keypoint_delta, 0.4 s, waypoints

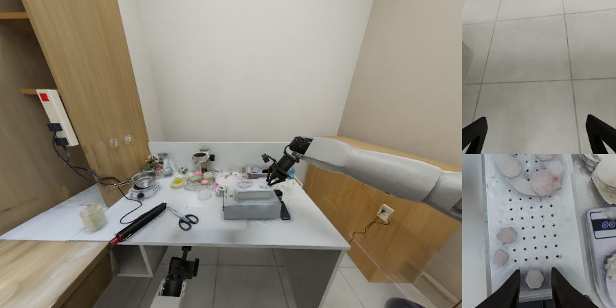R 181 332 534, -53 85 5, 8 -1 100, 28. L -236 760 453, -8 63 77, 99 14 -2, 89. Base. Camera 494, 0 34 94, 100 1 0

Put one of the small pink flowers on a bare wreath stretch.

R498500501503500523499500473 L500500500 B499500500
